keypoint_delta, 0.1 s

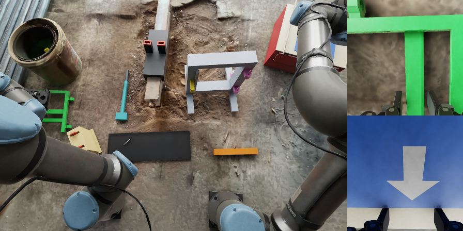R 642 691 649, 17 87 46, -94 0 34, 60. L -649 793 255, -19 98 -2, 5 -1 -100, 35. Camera 831, -4 96 27, 100 4 0

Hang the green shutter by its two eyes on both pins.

R495500485496499502504499499 L500502500499500504500500495
